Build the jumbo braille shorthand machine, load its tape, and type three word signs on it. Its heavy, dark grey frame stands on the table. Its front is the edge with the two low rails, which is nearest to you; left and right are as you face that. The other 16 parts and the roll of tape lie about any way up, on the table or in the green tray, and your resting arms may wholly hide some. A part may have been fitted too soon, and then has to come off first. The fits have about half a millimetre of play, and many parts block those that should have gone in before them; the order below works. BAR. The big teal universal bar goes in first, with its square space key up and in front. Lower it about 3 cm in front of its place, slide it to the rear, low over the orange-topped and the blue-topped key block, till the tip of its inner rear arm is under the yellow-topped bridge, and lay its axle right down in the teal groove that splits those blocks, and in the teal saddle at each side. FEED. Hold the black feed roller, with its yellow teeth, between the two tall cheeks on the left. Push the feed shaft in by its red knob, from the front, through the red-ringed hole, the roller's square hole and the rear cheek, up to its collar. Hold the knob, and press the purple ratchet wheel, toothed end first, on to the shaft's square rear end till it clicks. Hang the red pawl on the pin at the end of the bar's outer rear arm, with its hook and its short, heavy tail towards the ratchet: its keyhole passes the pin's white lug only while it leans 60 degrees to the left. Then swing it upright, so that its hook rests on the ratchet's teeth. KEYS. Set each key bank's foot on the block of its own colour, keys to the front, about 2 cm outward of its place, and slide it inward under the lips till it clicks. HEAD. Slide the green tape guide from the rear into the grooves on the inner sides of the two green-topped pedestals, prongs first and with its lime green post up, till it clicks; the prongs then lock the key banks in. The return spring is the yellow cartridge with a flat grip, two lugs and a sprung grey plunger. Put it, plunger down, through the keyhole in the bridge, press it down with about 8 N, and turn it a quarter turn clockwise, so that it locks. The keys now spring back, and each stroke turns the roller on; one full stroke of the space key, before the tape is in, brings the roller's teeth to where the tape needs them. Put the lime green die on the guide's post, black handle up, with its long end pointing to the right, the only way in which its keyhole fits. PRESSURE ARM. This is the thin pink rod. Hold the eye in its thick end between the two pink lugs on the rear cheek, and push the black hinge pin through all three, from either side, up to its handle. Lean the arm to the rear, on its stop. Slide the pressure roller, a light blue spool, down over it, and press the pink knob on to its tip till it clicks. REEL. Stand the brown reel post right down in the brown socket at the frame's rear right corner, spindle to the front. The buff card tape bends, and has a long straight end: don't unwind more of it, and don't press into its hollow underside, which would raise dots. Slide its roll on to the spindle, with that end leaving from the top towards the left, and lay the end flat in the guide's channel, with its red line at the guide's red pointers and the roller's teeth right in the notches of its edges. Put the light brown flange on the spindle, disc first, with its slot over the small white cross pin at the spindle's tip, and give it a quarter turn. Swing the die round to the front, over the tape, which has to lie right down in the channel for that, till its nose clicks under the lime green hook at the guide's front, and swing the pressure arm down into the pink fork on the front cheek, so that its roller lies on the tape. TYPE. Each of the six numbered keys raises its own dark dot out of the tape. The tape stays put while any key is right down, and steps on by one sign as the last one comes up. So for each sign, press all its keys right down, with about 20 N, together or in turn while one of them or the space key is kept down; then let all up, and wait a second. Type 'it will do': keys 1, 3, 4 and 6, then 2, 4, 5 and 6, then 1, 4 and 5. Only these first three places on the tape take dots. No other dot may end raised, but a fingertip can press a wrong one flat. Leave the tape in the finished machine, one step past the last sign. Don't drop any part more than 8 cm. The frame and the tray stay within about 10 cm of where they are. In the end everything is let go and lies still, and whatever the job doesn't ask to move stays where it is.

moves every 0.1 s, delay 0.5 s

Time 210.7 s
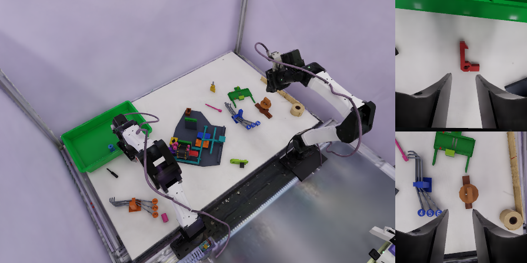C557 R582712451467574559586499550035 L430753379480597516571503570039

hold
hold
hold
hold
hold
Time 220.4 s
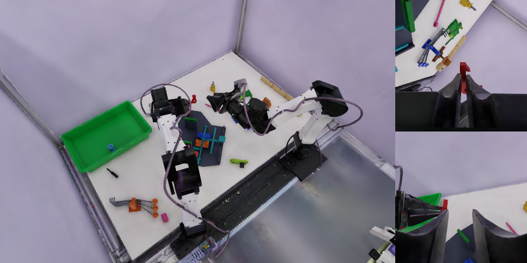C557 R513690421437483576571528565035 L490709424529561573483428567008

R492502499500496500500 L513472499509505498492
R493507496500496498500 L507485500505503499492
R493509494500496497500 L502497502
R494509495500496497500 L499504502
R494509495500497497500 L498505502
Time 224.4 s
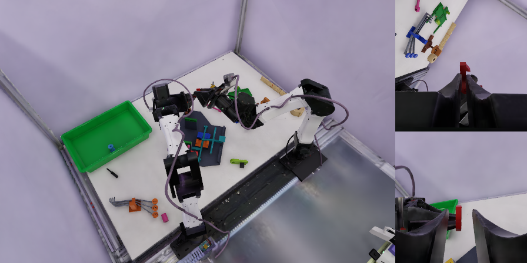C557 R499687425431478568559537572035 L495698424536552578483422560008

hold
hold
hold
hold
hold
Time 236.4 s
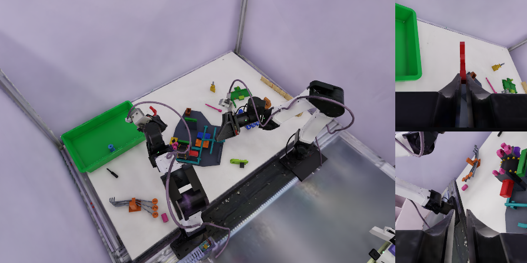C557 R517718383407503462477575562016 L451717410471516594577446533007

R450493514540529516500 L527546471496532517493
R451483515536529518500 L530538473499531515493
R462484515532530516500 L529530475502528513493
R472487514529530514500 L529525477503526511493
R483490511526529511500 L526520481503522508493
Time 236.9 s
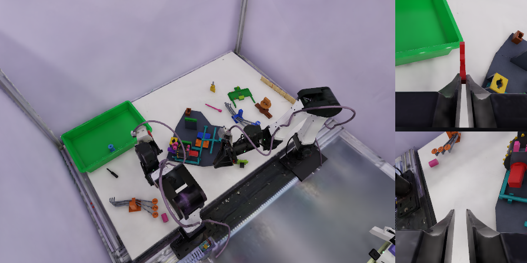C557 R515736364407521470478535591016 L445738395477529593592477530007

R489492508523528509500 L524516484503518506493
R495491505518524508500 L521513488502514503493
R498491503513519507500 L518512489501511501493
R500488504507513506500 L515512491500509499493
R499485504503508506500 L514513491500507498493
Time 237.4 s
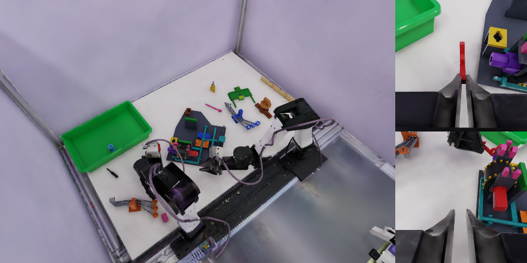C557 R500743364402516509506485599016 L453751384502530595600496499007

R497484502500505506500 L515515491499506497493
R496485499499502506500 L516516491498506496493
R495487497498501505500 L515515492498505495493
R496489496498500504500 L514514493498504495493
R496491496498500504500 L515515493497503495493
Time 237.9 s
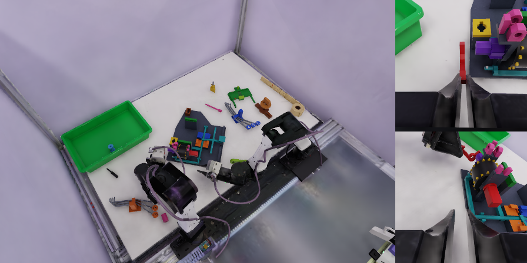C557 R499746364406509533528464589016 L457752382511526596599505487007

R498494496 L516515493497503494493
R499496497 L514513494497503494493
R500499498 L511512495497502494493
L511512495496502494493
L511513495496502494493
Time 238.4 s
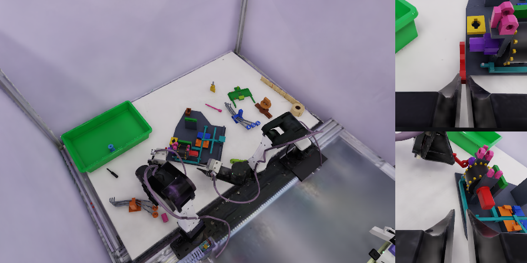C557 R498744365407506536532465588016 L459753381513525596599507485007

L511514495496502493493
L510513495496502494493
L507508497497502495493
L505502498499502497493
L504500499499502497493
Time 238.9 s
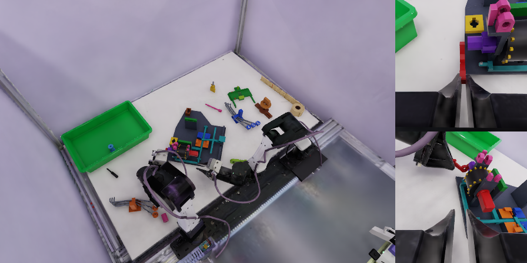C557 R498742365407504536533467588016 L459754380513524596598508485007

L503500499
hold
hold
L498498501
L497497501
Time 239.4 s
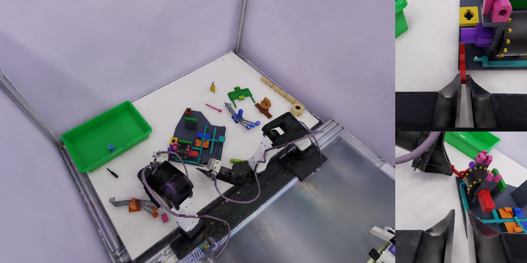C557 R498742365407504536533467588016 L461757379515526595599504483007

L497497502
L497496502
L498496502
L497496502
L499497502
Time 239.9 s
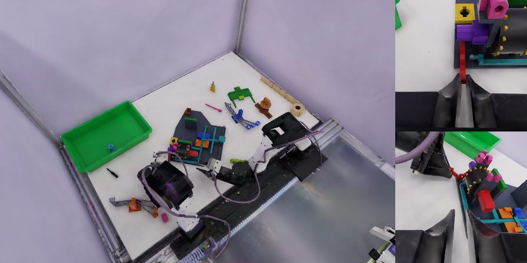C557 R498742365407504536533467588016 L463758378517527595598500482007

L501499502501501501493
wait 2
L502500500500501500493
L504500500500502499493
L505500500
L505500500500503499493
L505500499
L504500499
L503500499
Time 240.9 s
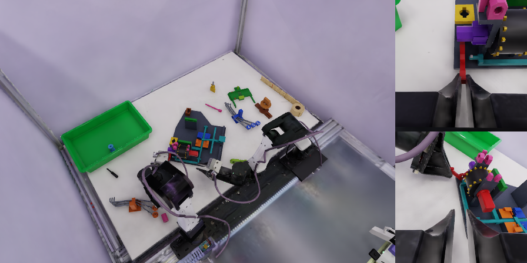C557 R498742365407504536533467588016 L463758378518527595598500482007

L502500500500501499493
L502500501
L502500501
L501501501
L501502501500500500493
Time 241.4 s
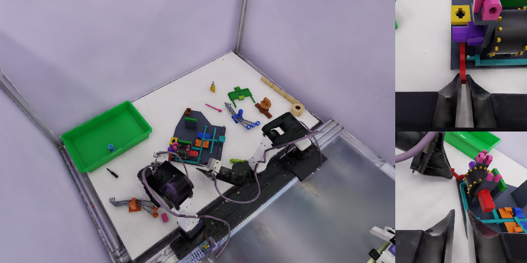C557 R498742365407504536533467588016 L464758378520527594598499480007

L500502500
L499501498
L499501497500500499493
L499500497
L501499499501501499493
L502498500
L502499501501501500493
L501500502500501501493
L500500501
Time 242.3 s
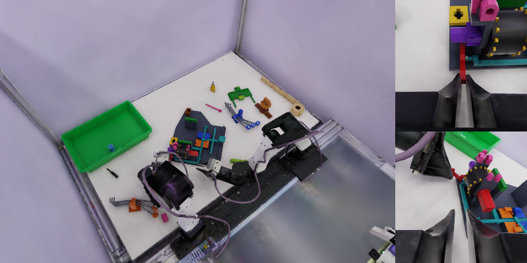C557 R498742365407504536533466588016 L465757378521526594598498478007

L498501499500499500493
L499501499
L500501498500500500493
L502501498500501499493
L503501498500502499493
L504500498
